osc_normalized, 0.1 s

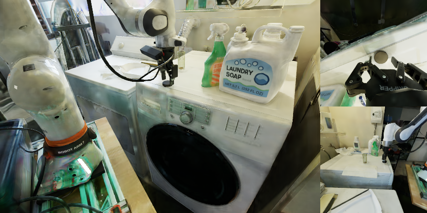R 459 121 99, 0 -1 -100, 2 100 -1, 73. Camera 86 -484 429, 39 73 -56, 86 -51 -7

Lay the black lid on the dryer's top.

[0.000, 0.000, 0.000, 0.000, 0.000, 0.000, -0.68]
